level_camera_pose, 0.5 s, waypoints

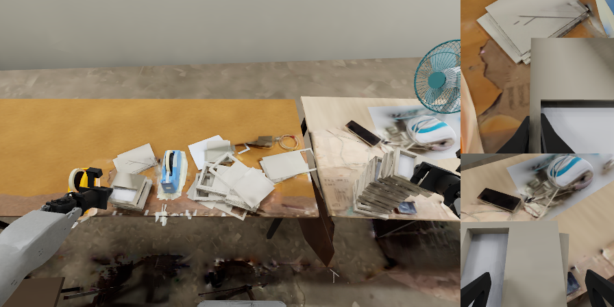R 610 602 332, 37 59 72, 89 1 -46, 85. L -461 795 364, 11 75 65, 99 0 -17, 9. Base. Head 0 56. Camera 887, 0 83 56, 100 0 0
R653651333537559572589501454085 L385699341511575565599500483009 B500500500 E500500

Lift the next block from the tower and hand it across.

R653653335536561571589500455087 L385701341511575565599500484000
